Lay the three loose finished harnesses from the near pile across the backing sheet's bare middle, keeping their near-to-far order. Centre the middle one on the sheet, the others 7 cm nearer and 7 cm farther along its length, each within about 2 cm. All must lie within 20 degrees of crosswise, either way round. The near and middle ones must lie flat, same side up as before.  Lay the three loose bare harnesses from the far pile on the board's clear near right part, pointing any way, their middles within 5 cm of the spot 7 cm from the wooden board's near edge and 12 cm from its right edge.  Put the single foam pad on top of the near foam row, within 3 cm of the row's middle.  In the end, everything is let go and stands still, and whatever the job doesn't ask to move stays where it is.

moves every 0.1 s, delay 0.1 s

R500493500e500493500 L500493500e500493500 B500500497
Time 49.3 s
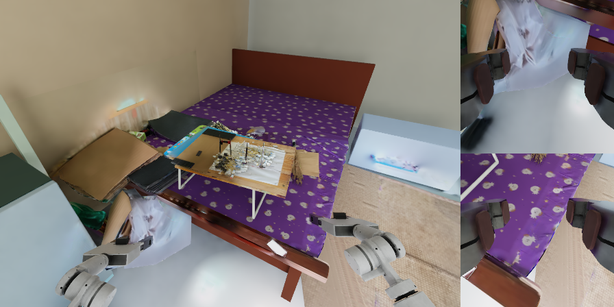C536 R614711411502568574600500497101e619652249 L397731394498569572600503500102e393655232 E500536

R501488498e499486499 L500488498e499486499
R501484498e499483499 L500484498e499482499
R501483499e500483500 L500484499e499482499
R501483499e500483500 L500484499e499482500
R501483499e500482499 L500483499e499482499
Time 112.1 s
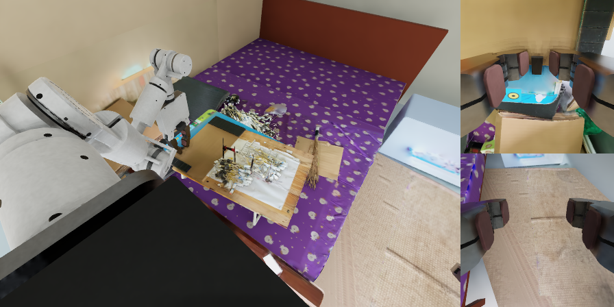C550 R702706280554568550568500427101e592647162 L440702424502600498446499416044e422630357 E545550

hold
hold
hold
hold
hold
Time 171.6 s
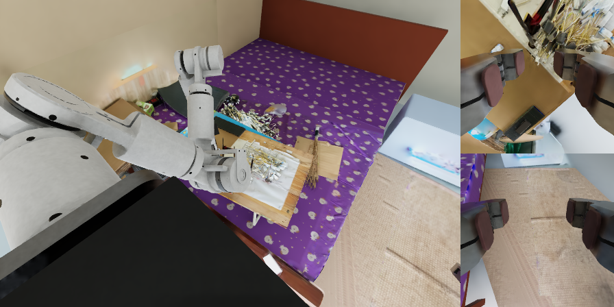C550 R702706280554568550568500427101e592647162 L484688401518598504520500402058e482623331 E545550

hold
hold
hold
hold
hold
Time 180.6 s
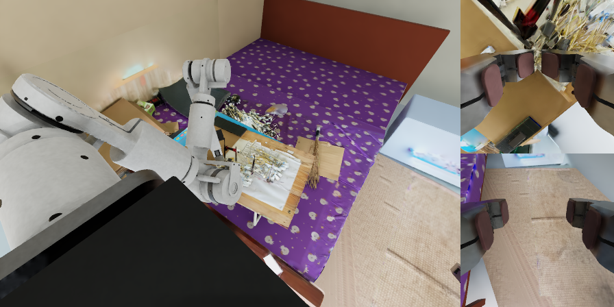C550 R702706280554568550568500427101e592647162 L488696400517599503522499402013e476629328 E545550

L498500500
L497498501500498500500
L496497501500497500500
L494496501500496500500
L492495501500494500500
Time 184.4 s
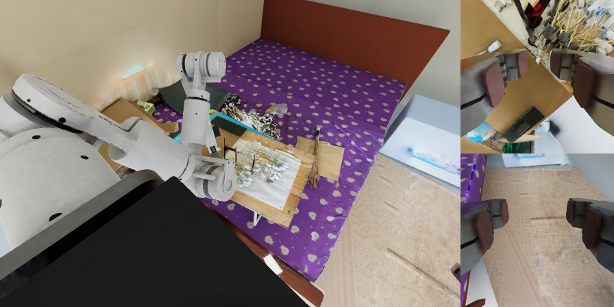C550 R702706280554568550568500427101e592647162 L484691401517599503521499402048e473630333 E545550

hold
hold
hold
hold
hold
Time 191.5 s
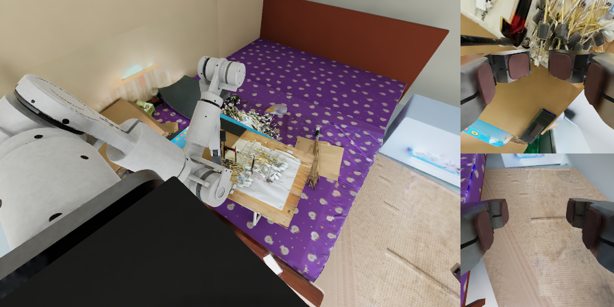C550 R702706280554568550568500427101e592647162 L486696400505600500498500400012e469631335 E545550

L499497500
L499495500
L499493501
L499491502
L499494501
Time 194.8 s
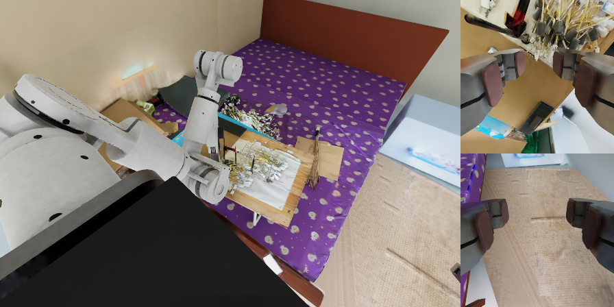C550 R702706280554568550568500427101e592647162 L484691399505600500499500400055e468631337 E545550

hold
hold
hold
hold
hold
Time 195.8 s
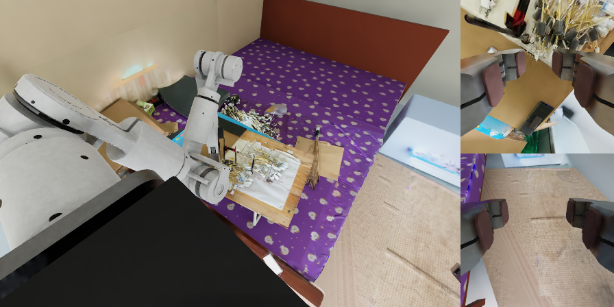C550 R702706280554568550568500427101e592647162 L484691399505600500499500400054e468631337 E545550

hold
hold
hold
hold
hold
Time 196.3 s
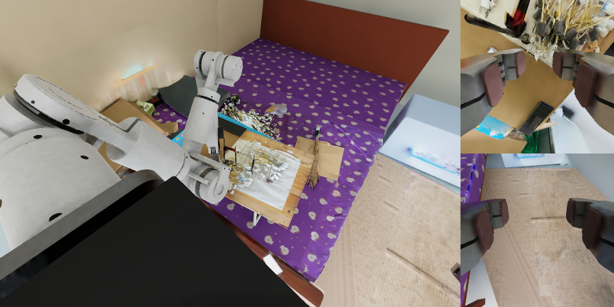C550 R702706280554568550568500427101e592647162 L484691399505600500499500400055e468631337 E545550

hold
hold
hold
hold
hold
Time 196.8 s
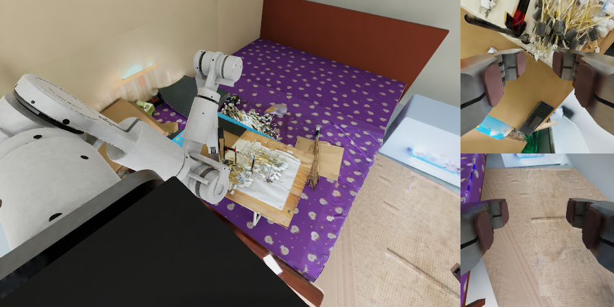C550 R702706280554568550568500427101e592647162 L484691399505600500499500400054e468631337 E545550

hold
hold
hold
hold
hold
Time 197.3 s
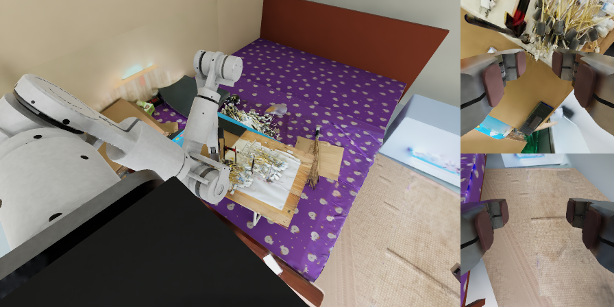C550 R702706280554568550568500427101e592647162 L484691399505600500499500400053e468631337 E545550

hold
hold
hold
hold
hold
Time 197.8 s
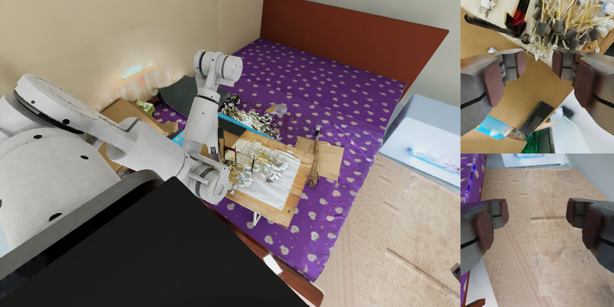C550 R702706280554568550568500427101e592647162 L484691399505600500499500400054e468631337 E545550

hold
hold
hold
hold
hold
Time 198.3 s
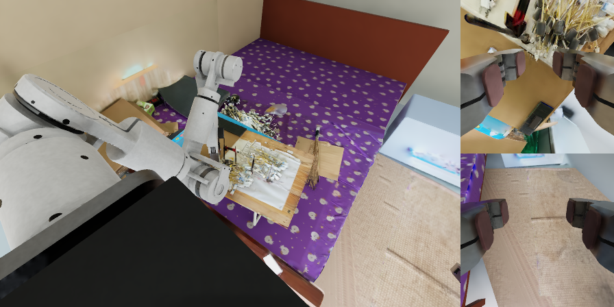C550 R702706280554568550568500427101e592647162 L484691399505600500499500400055e468631337 E545550

hold
hold
hold
hold
hold
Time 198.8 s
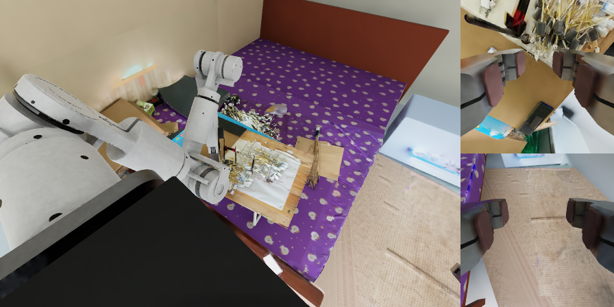C550 R702706280554568550568500427101e592647162 L484691399505600500499500400054e468631337 E545550

hold
hold
hold
hold
hold
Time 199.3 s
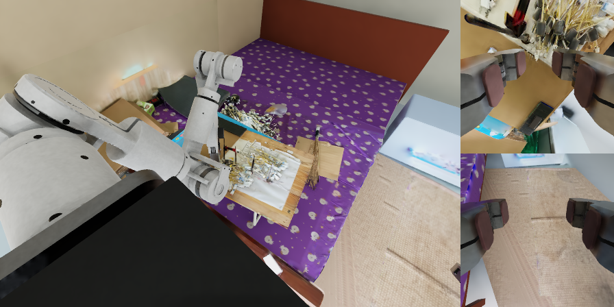C550 R702706280554568550568500427101e592647162 L484691399505600500499500400053e468631337 E545550

hold
hold
hold
hold
hold
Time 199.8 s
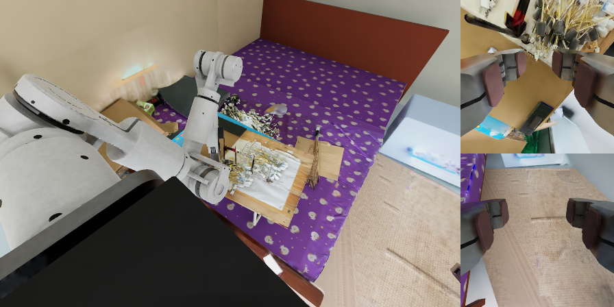C550 R702706280554568550568500427101e592647162 L484691399505600500499500400054e468631337 E545550

hold
hold
hold
hold
hold
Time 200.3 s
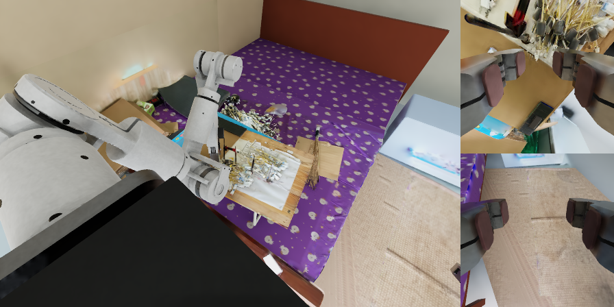C550 R702706280554568550568500427101e592647162 L484691399505600500499500400055e468631337 E545550

hold
hold
hold
hold
hold
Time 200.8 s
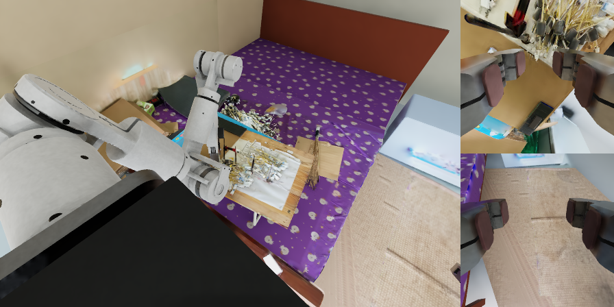C550 R702706280554568550568500427101e592647162 L484691399505600500499500400054e468631337 E545550

hold
hold
hold
hold
hold
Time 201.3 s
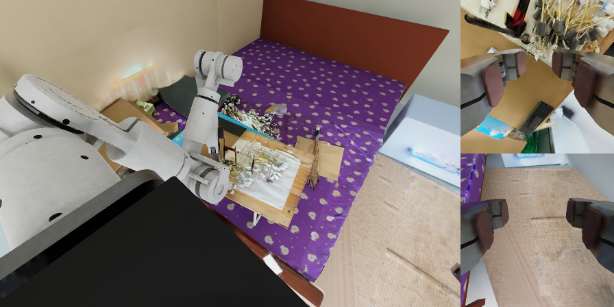C550 R702706280554568550568500427101e592647162 L484691399505600500499500400053e468631337 E545550

hold
hold
hold
hold
hold
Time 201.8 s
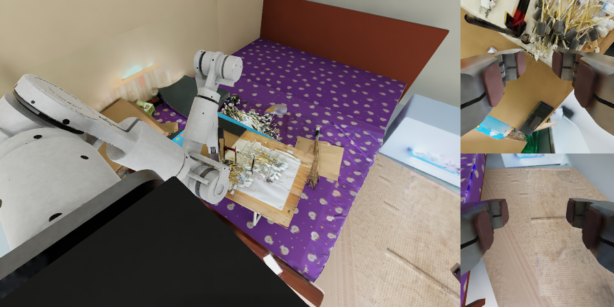C550 R702706280554568550568500427101e592647162 L484691399505600500499500400054e468631337 E545550

hold
hold
hold
hold
hold
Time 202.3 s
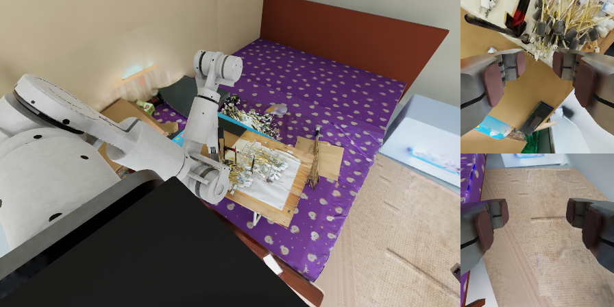C550 R702706280554568550568500427101e592647162 L484691399505600500499500400055e468631337 E545550

hold
hold
hold
hold
hold
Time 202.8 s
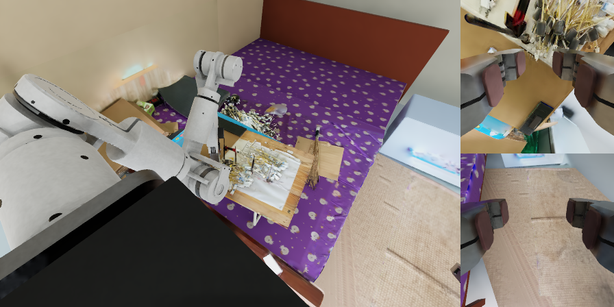C550 R702706280554568550568500427101e592647162 L484691399505600500499500400054e468631337 E545550

hold
hold
hold
hold
hold
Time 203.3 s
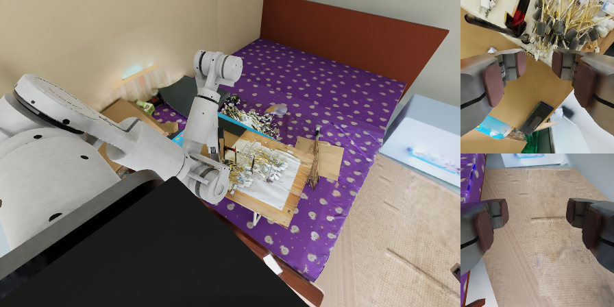C550 R702706280554568550568500427101e592647162 L484691399505600500499500400053e468631337 E545550

hold
hold
hold
hold
hold
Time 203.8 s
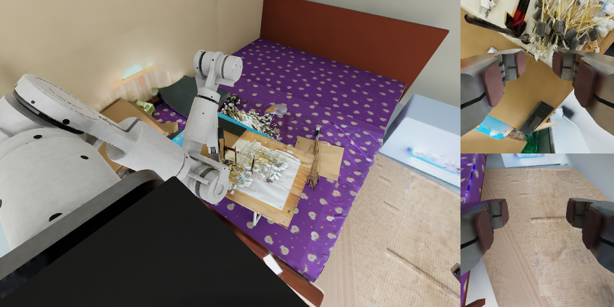C550 R702706280554568550568500427101e592647162 L484691399505600500499500400055e468631337 E545550

hold
hold
hold
hold
hold
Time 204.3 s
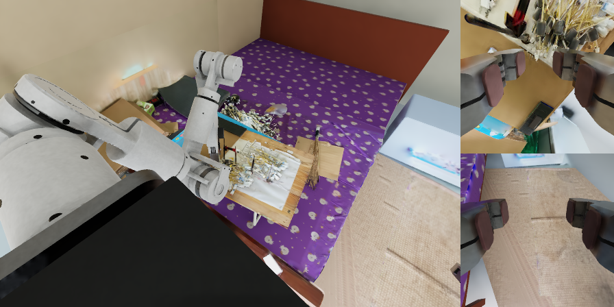C550 R702706280554568550568500427101e592647162 L484691399505600500499500400055e468631337 E545550

hold
hold
hold
hold
hold
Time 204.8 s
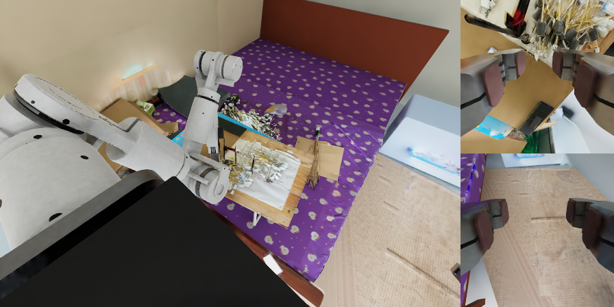C550 R702706280554568550568500427101e592647162 L484691399505600500499500400054e468631337 E545550

hold
hold
hold
hold
hold
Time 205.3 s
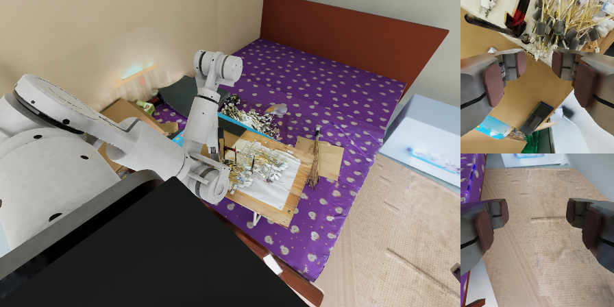C550 R702706280554568550568500427101e592647162 L484691399505600500499500400054e468631337 E545550

hold
hold
hold
hold
hold
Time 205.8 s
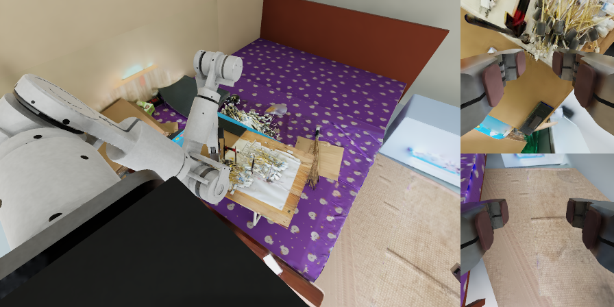C550 R702706280554568550568500427101e592647162 L484691399505600500499500400055e468631337 E545550

hold
hold
hold
hold
hold
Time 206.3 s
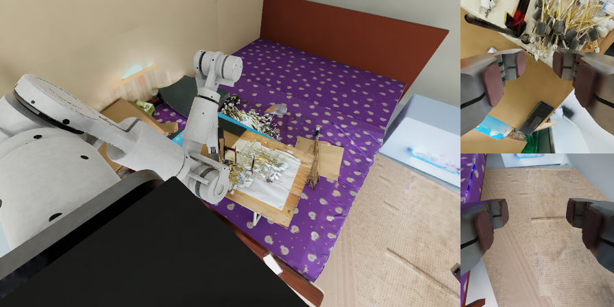C550 R702706280554568550568500427101e592647162 L484691399505600500499500400055e468631337 E545550

hold
hold
hold
hold
hold
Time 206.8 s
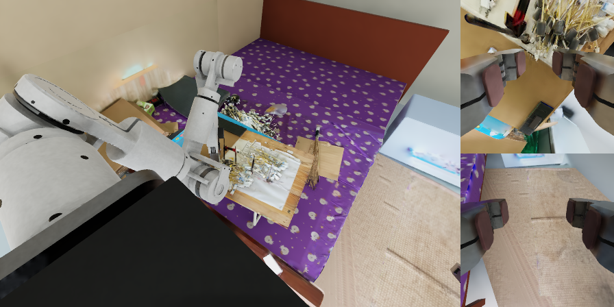C550 R702706280554568550568500427101e592647162 L484691399505600500499500400053e468631337 E545550

hold
hold
L495494490500507500494
L489487481500513499495
L491483472500519498494
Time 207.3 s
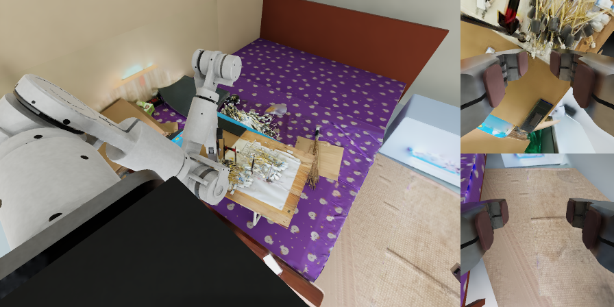C550 R702706280554568550568500427101e592647162 L482689397505600499492500400047e470631336 E545550

L496480466500524498494
L523486468500518499500
L546492470499512499500
L549497477500511500500
L548499481500510501500
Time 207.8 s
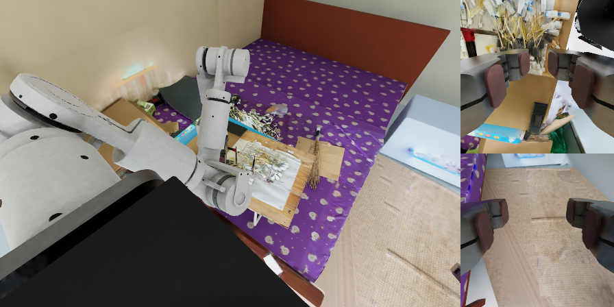C550 R702706280554568550568500427101e592647162 L490682382506600497460500408039e485624324 E545550

L545502497500505501506e501500502
L540505513500500501505
L530506528500494500500
L522507538500490500506e494493532
L515508535500490500509e488498532
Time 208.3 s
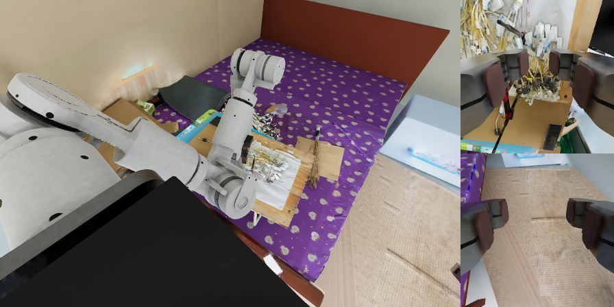C550 R702706280554568550568500427101e592647162 L511685386505600497461499408045e488621325 E545550

L510510530500490501500
L507510519500488500500
L502509507500488500500e490506506
L501510503500488500505e487510505
L498512504501488501500
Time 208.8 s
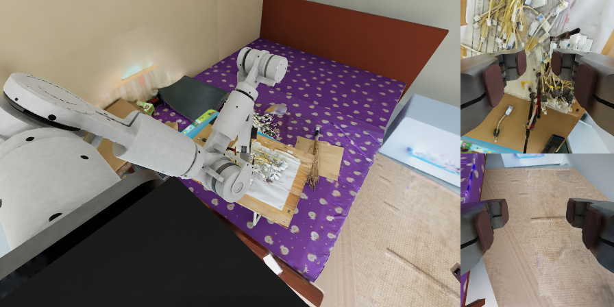C550 R702706280554568550568500427101e592647162 L516689397505600498482499402052e484621335 E545550

L499507501500493500500
L500502499e496502502
Le496502503
hold
hold
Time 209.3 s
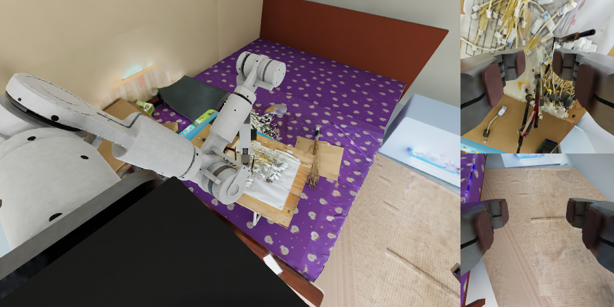C550 R702706280554568550568500427101e592647162 L516692398506600499490500401054e482623335 E545550

hold
hold
hold
hold
hold
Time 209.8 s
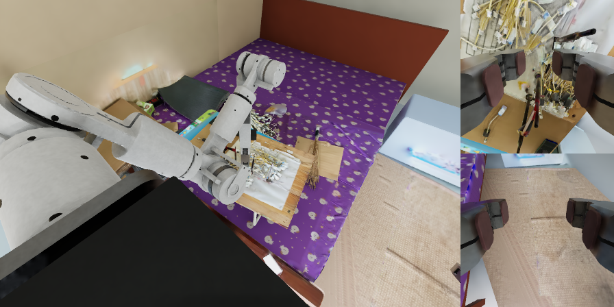C550 R702706280554568550568500427101e592647162 L516692398506600499490500401053e482623335 E545550

hold
hold
hold
hold
hold
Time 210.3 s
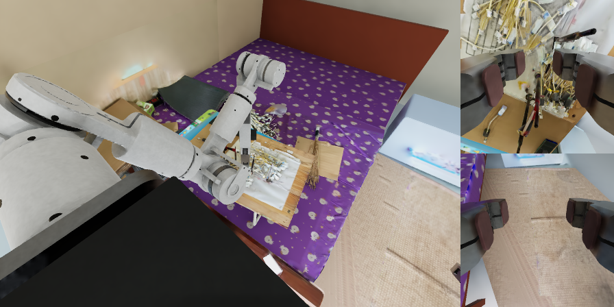C550 R702706280554568550568500427101e592647162 L516692398506600499490500401055e482623335 E545550

hold
hold
hold
hold
hold
